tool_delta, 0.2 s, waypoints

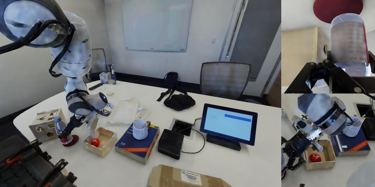R -467 503 503, -78 62 -7, 9 0 -100, 62. Camera 594, -1 46 89, 100 3 0

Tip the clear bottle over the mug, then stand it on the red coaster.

R506486498504498503460
